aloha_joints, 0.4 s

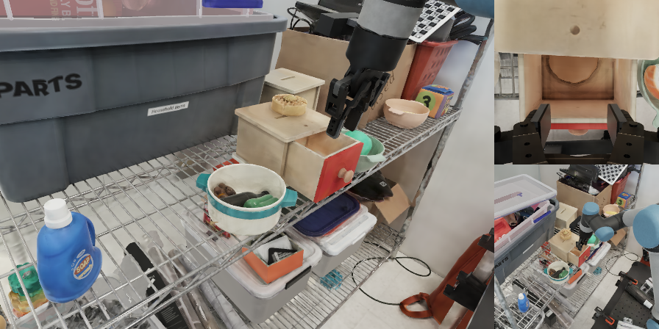R joints -203 -63 106 -140 -87 -24, 619 -106 141, 14 0 -99, 1 -100 0, 45. Camera 357 366 356, 61 -60 -52, -66 -75 8
[-3.550, -1.097, 1.851, -2.450, -1.512, -0.414, 0.53]

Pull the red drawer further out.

[-3.548, -1.043, 1.880, -2.481, -1.537, -0.417, 0.53]
